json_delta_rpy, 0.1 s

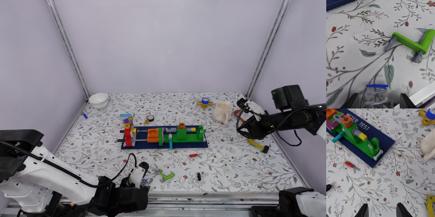R 249 -290 205, 50 44 -74, 66 -75 0, 33. L 106 104 19, 62 -35 -70, -48 -88 1, 49. Camera -173 6 660, 77 2 -64, 1 -100 -2

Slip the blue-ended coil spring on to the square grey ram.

{}
